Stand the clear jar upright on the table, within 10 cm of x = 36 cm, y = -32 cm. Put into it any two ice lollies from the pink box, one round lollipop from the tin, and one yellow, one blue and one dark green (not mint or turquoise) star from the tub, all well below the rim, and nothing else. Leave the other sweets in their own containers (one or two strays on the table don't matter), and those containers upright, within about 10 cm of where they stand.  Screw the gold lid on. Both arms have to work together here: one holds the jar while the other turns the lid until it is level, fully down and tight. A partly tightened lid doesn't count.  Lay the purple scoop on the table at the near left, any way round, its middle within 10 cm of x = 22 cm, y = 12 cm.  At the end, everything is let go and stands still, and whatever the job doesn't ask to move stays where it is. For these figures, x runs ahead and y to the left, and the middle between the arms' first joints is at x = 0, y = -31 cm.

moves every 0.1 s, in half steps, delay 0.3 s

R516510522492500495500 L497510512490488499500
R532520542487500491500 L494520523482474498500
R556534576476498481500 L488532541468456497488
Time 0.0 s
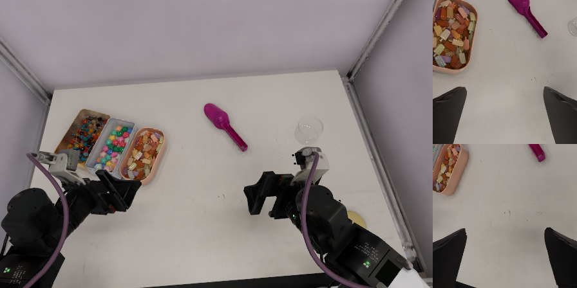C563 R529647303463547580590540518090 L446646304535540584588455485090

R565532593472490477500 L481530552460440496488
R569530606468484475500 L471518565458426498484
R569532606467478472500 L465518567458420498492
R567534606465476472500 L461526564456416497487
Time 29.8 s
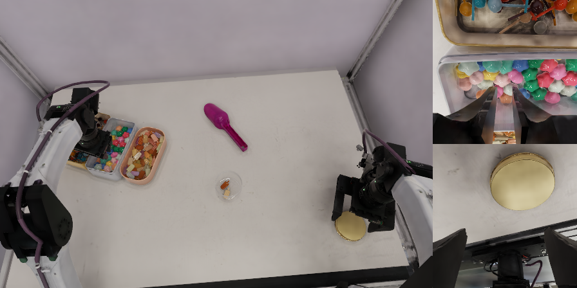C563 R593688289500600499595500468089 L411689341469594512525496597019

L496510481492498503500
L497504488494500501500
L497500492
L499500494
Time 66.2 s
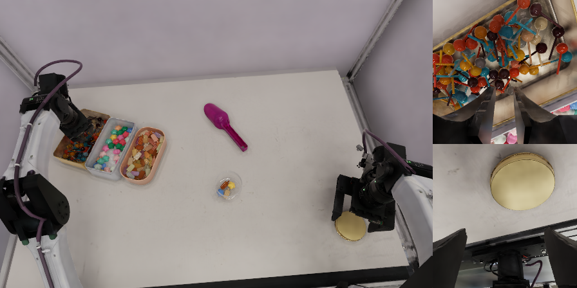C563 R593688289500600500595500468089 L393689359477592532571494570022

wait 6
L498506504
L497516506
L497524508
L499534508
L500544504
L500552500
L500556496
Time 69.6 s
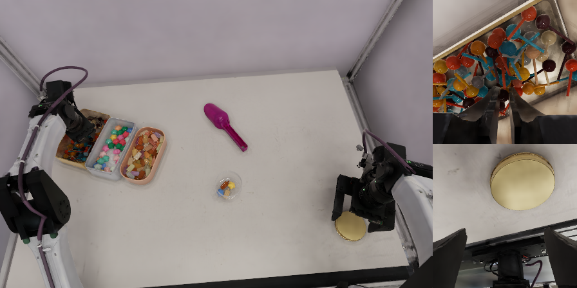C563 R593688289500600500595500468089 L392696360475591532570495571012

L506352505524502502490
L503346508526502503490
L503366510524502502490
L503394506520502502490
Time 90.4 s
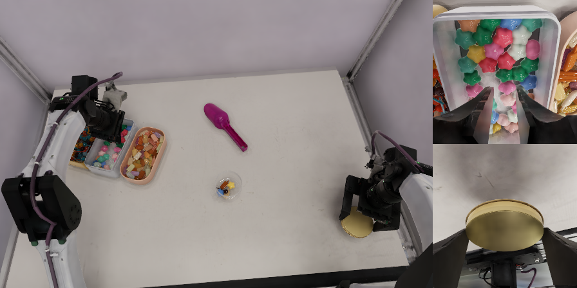C563 R599692290499600500594501465084 L419691356510594532596500472027

L488532501
L490538499
L496538500
L499532506
L501528508
L500528504
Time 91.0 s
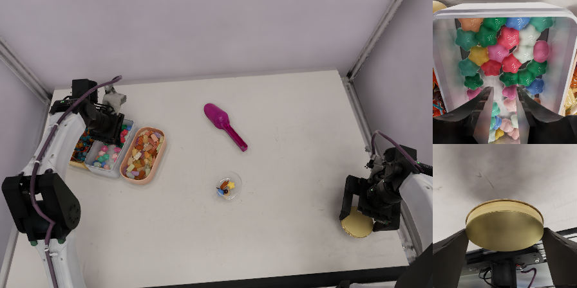C563 R599692290499600500594501465084 L417696355509595530596499473027

L500530502
L496530502
L496526502
L494526499
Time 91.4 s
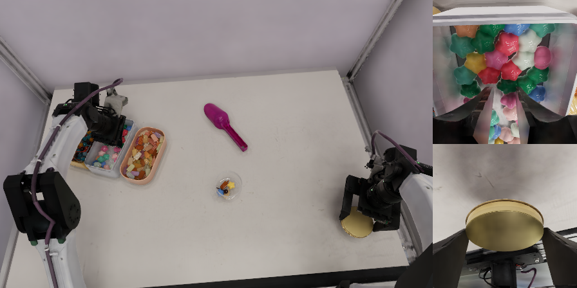C563 R599692290499600500594501465084 L418698356511594532596498472027

L496518500498498504505
L496510500498498504505
L494512499
L494512497
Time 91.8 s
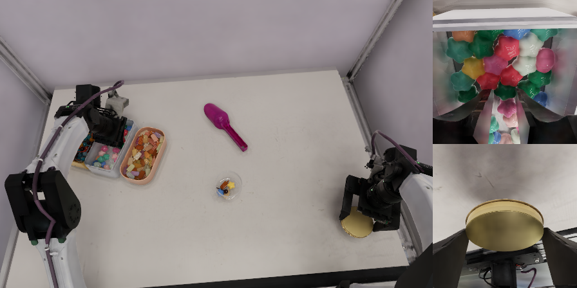C563 R599692290499600500594501465084 L418699356511594532596498472027

L494512497
L496510498
L496510498
L498510498
L498510498
L498510498
L498510498
L498510498
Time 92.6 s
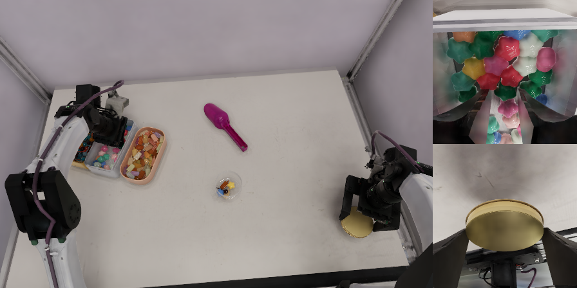C563 R599692290499600500594501465084 L418699356511594532596499472031

L498508498
L498508498
L498508498
L498508498
L498508498
L498508498
L498508498
L498510498498498502470
L498510498498498502470
L498510496498500500480
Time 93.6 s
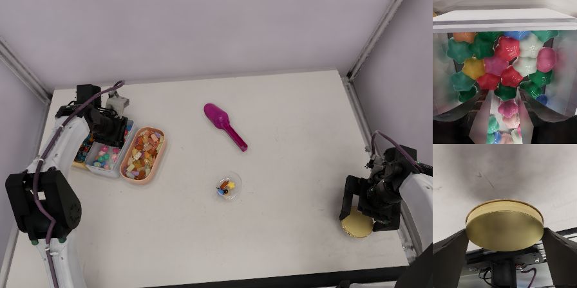C563 R599692290499600500594501465084 L418700356510594532596499472031

L500508496498500500481
L500486496498500500481
L500462496498500500481
L500430496
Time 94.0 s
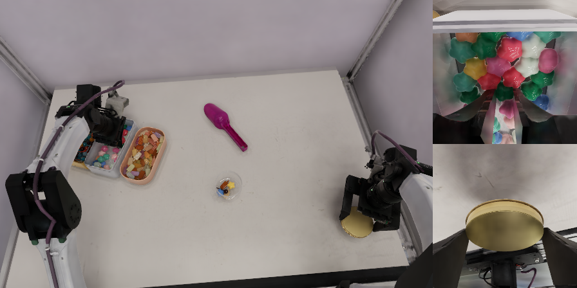C563 R599692290499600500594501465084 L417700356509594533596500473020

L500400496502500500490
L502368498508500499490
L506344499514502497490
L506352497515502495490
L509366495515502495490
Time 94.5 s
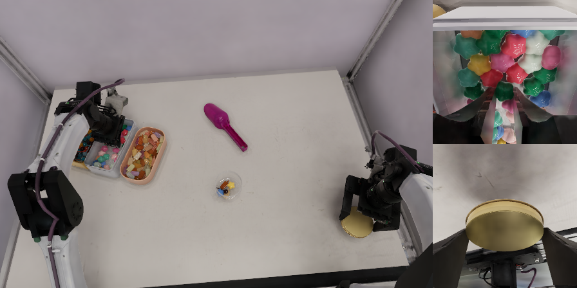C563 R599692290499600500594501465084 L416696356507595530597501474020

L509390491513502495490
L509408491511502495490
L509418493511502495490
L508418497513502495490
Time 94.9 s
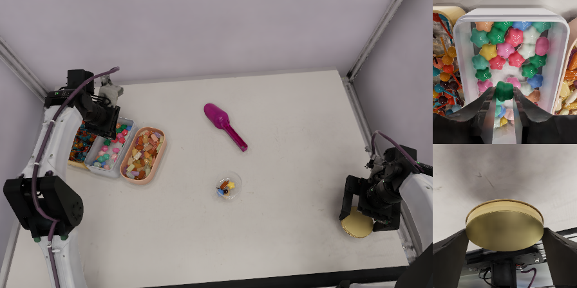C563 R599692290499600500594501465084 L416686357507595532597502474020

L508422501515502495490
L508426501515502495490
L508428503515502495490
L508430503515502495490
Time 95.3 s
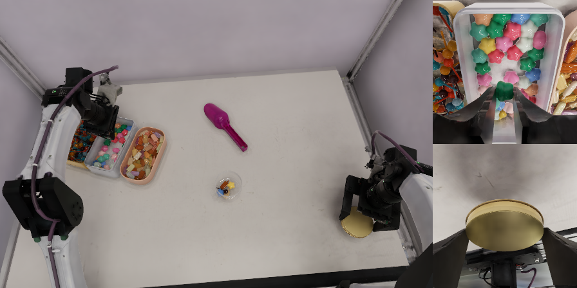C563 R599692290499600500594501465084 L416685356507595530597502474020

L506440505514502497490
L504464502508502499490
L502494500
L500518500
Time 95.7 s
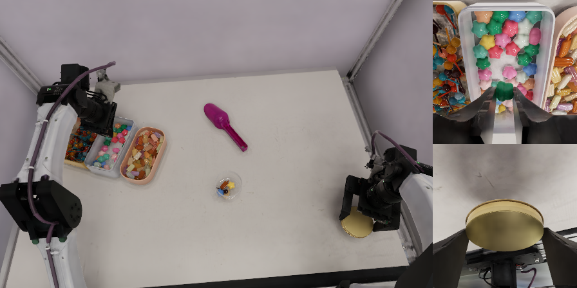C563 R599692290499600500594501465084 L417677356508593535596502473020

L498526498494500499490
L498526500
L498526500
L498526500
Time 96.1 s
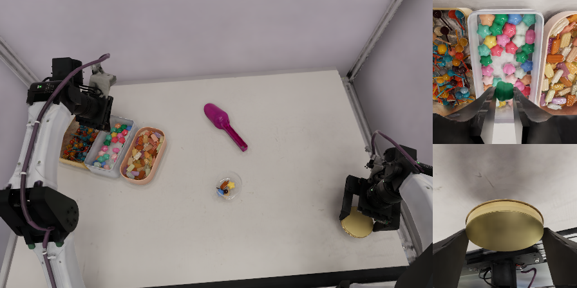C563 R599692290499600500594501465084 L417672356508592538596502473020

L498526500
L500524500
L500520500
L500512500
L500504500
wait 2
